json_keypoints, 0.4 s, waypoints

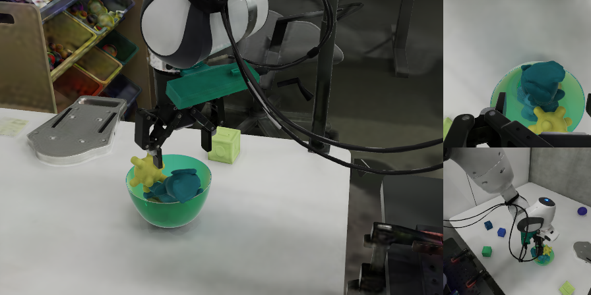R 523 -222 148, 0 1 -100, 70 71 0, 88. Camera 310 526 646, 17 -84 -52, -98 -20 0
{"arm": {"points": [523.7, -222.4, 268.4, 485.3, -260.0, 148.4, 561.0, -183.4, 148.5]}}

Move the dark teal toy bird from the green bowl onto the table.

{"arm": {"points": [526.9, -225.6, 208.8, 490.9, -265.1, 88.6, 563.7, -185.6, 89.0]}}
